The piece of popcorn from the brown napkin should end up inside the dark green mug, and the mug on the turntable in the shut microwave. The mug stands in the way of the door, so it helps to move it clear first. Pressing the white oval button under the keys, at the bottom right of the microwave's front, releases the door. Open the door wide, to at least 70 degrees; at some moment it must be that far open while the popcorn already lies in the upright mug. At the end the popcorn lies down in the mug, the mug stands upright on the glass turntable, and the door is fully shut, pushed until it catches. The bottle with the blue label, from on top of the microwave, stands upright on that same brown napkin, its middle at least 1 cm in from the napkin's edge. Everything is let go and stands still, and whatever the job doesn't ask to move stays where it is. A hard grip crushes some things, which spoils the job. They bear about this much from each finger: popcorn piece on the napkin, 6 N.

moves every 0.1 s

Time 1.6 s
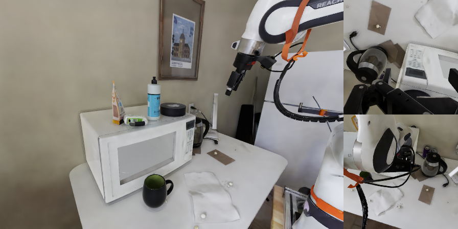C517 R571523411489595530440517422089e657472301

R490509494499496501460
R480518487497492501460
R477519486497491502460
R471523485497489502460
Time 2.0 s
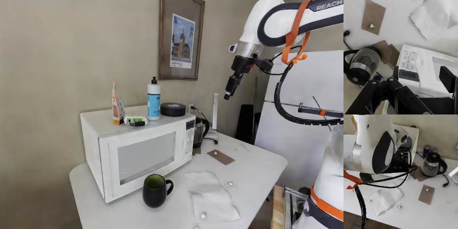C517 R567528408487595527444515419062e658471302

R468525485496487503470
R465528483496485503479
R471523487496488503489
R471524487496488503500
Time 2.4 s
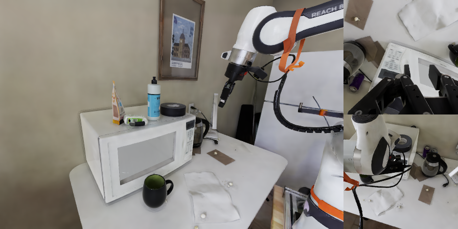C517 R559535402483596522454512412036e658470306

R469525487496487504500
R465528484495486504500
R471523487496488503500
R470524487496488503500
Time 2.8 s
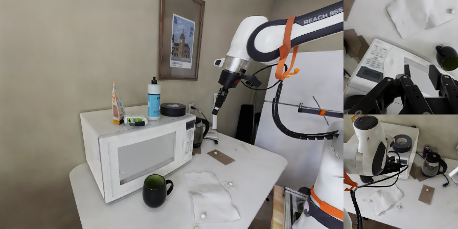C517 R552542397479597516464508407036e658469310

R468525487496487503500
R465529484495486503500
R471524488496489503500
R470525488496488503500
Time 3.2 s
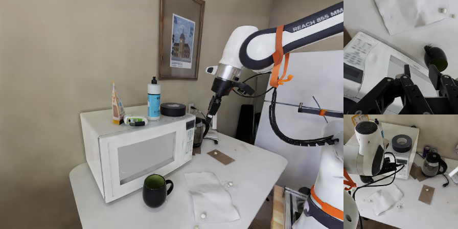C517 R543550391476597508477503403036e654466317

R468526487495488503500
R465529485495486503500
R471525488496489502500
R470526489496489502500
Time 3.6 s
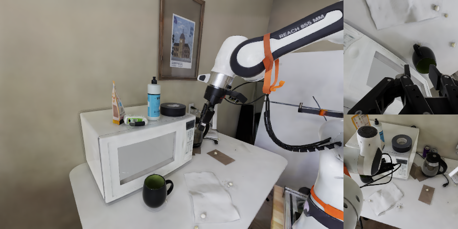C517 R535558386474597501488498401036e649463324

R468527488496488502500
R465529486495486502500
R470524490496489501500
R468525491497489501500
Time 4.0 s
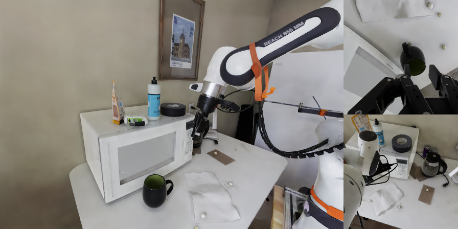C517 R528566380474596493500493400036e642461329

R465525492497488501500
R462528489496487501500
R467523494497489500500
R466525494497489500500
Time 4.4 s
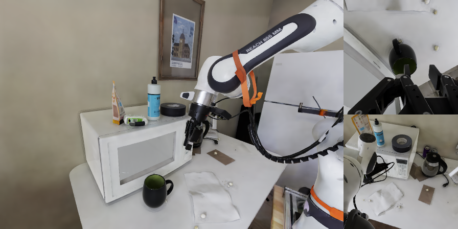C517 R521573375475596487511489401036e633460334

R464527494497489501500
R461530491496488501500
R467526495497490500500
R467529495498491500500
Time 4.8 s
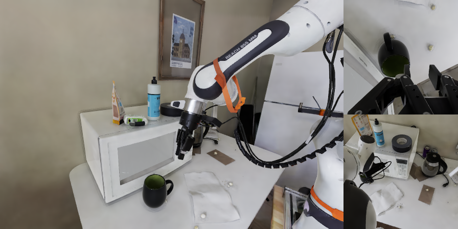C517 R513582369478595479523484404036e619460337

R466531495499492501500
R465533493499492501500
R469529496499493501500
R471528497500495501500
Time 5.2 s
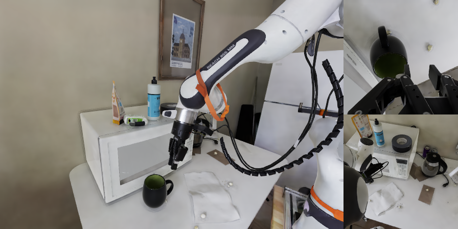C517 R507591366480594474529481406036e608462338

R474525499
R476522499
R479519499
R481515500
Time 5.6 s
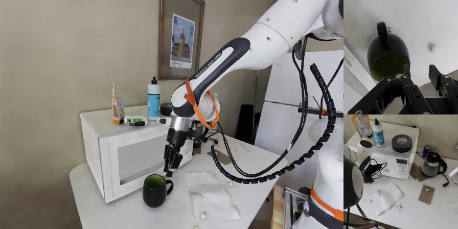C517 R503597364480594474531481407036e600464338

R483512501
R484510501
R485509501
R485509501
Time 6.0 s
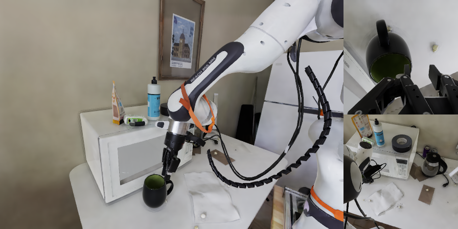C517 R501600363480594474531481407036e596466338

R485509501
R486508501
R488505502
R489503503
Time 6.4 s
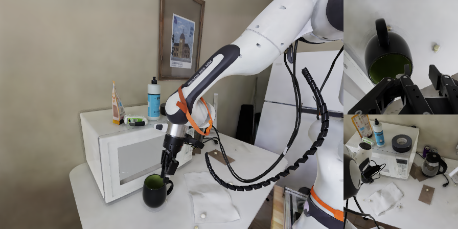C517 R500602363480595474531481407036e594467338

R489501503
R490500503
R490500503
R492501502
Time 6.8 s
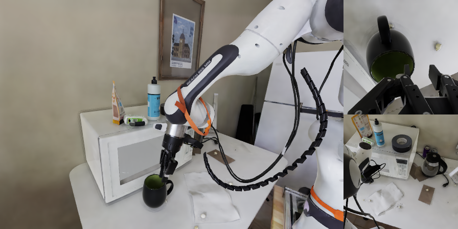C517 R499602363479594474531482407036e593467338

R494501501
R497501501
hold
hold
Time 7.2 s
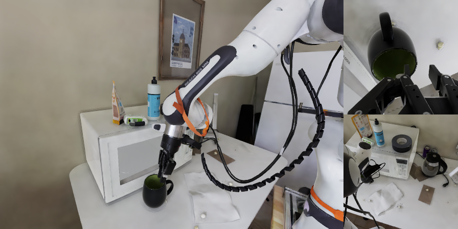C517 R498603364479594475532482407036e592467338

hold
hold
R501503499500494500500
R501507499500487500500
R500512498500482499500
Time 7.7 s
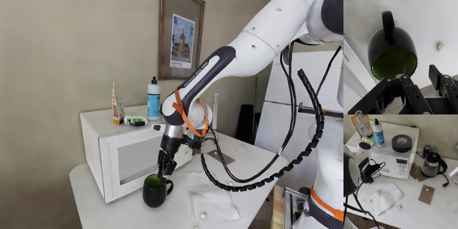C517 R498604363479595475538484409036e591468338

R500516497499479498500
R500520496498484498500
R500520497498489498500
R501519497498493498500
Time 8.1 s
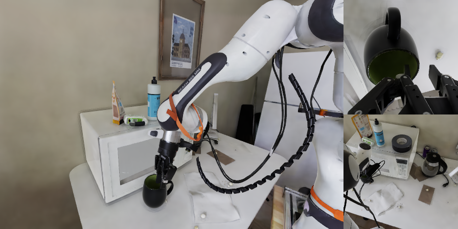C517 R497609362484595473551484415036e586470339

R501515496498496498500
R500511496498497499500
R499509497498498499500
R499508498
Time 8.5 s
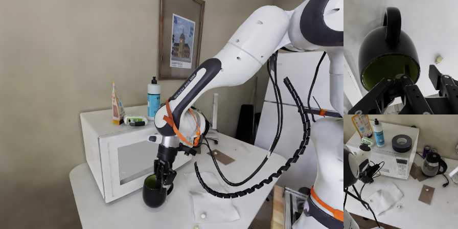C517 R497613361486595472554483417036e583472339

R499508499
R499507499
R499505500
R499502501
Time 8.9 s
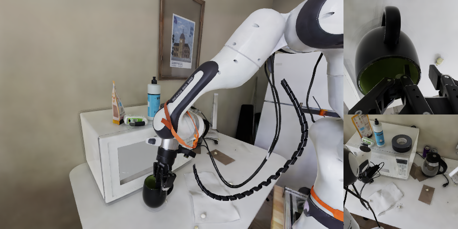C517 R497615360487595471554482418036e582473339

R500501502
R500500502
R500500502
R500499502
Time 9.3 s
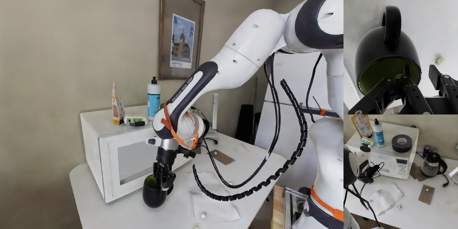C517 R497615360486595471554482418036e582473340

hold
hold
hold
hold
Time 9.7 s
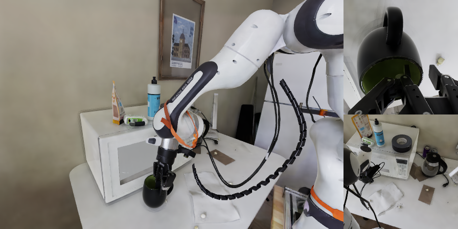C517 R497615361486595471554482418036e582474340

hold
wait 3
R501500500500499500464
R501500500500499500464
R501500500500499500467
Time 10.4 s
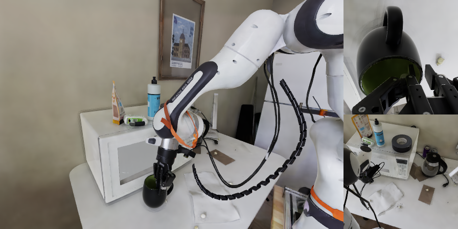C517 R497615361486595471554482418018e582474340

R501500500500499500477
R501500500500500500487
R501500500500500500494
R501500500500500500494
R501500500500500500494
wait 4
R505484503
R510467505
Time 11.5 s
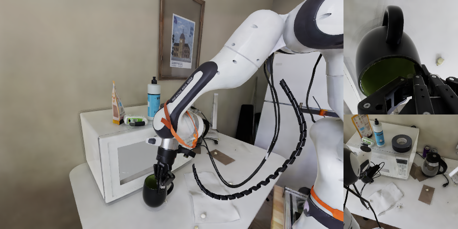C517 R497615361486595471555483418007e583473340

R522460509500508500494
R533454511499517500494
R542461510498523500494
R546471508499527500494
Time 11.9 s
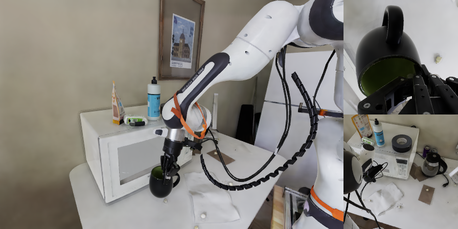C517 R503607366483595472543482411007e591469340

R544480510500528501494
R541486511500529501494
R538488514500530502494
R536488517500530502494
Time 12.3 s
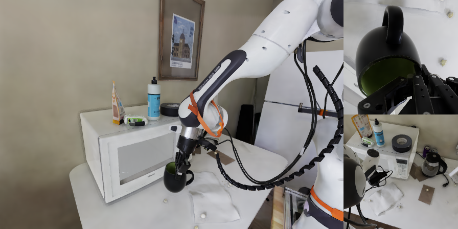C517 R515606371477595478517482403007e600465340

R534487519500531502494
R533487520500531502494
R532487520500531503494
R532487520500530503494
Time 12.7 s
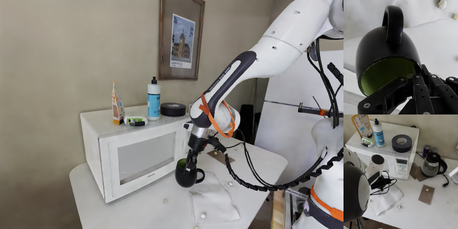C517 R525606379473595487488483402007e607463340

R532488521500530503494
R532488522500530503494
R532488524500530503494
R532488525500530503494
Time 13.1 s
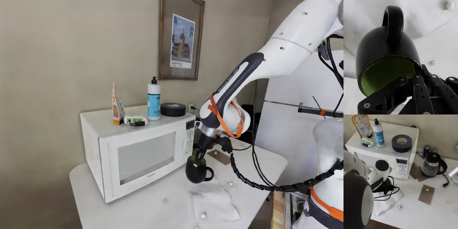C517 R534606387470595495461483409007e612462340

R533488525500530503494
R533489526500530503494
R533489527500530503494
R533490527501530503494
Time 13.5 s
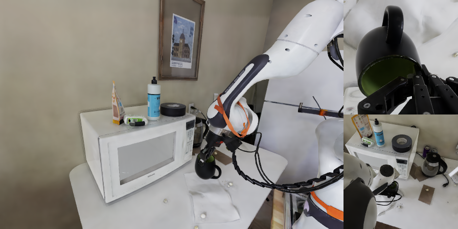C517 R544606396470595504437483424007e616461340

R534490529501530503494
R535490529501529502494
R535491530501529502494
R535490530501529502494
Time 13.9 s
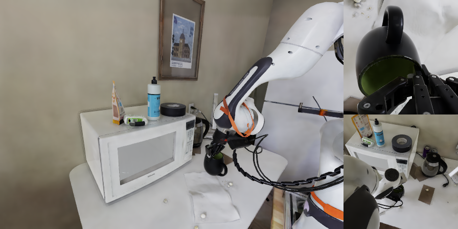C517 R555605406473595513418483446007e618461340

R534491530502529502494
R534491529502529502494
R523491520502521502494
R524492520502520502494
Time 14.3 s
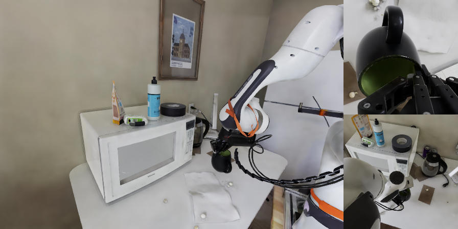C517 R565605415477595519407484468007e619461340

R526493523502522502494
R521493518502518502494
R525494521502520502494
R528495524502522501494
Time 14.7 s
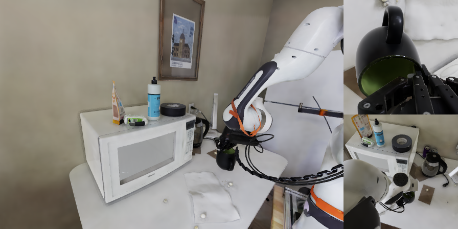C517 R573604421480595524402483486007e620461340

R522496520502518501494
R526497523502520501494
R528498526502522501494
R522498522501518501494
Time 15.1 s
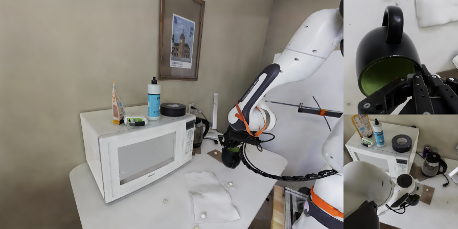C517 R582604428485595528402483505007e620461341

R525498525501520501494
R526497529502522501494
R521497526502519501494
R524497528502519501494
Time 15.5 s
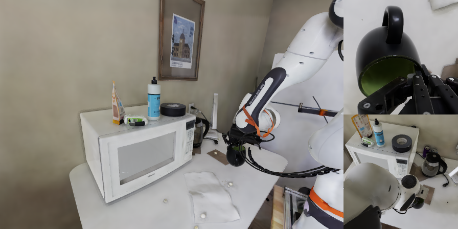C517 R591604434491595530404484523007e620461343

R522497528501519502494
R521497527501518502494
R513498521501513502494
R510498518501512501494
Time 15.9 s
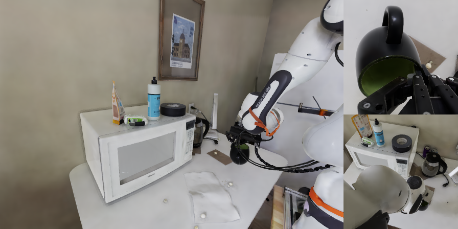C517 R598604440495595532409483537007e621462346

R508498516500511501494
R509497515500510501494
R509497514500509500494
R508497513500508500494
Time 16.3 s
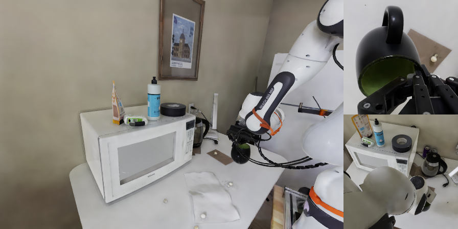C517 R601604443497594533412482544007e622462348

R507497512500508500494
R507498511500507500494
R507498511500507499494
R507498510500506499494
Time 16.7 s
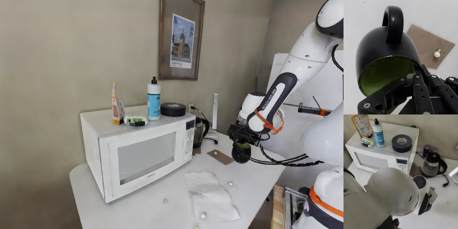C517 R603604444499594533415482549007e623462350

R505497509500505499494
R504497508500504499494
R502497506
R502497505
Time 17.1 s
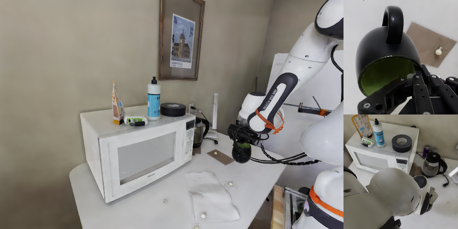C517 R603604445499594533416482551007e623462350

R502497505
R502497505
R502497505
R501498503
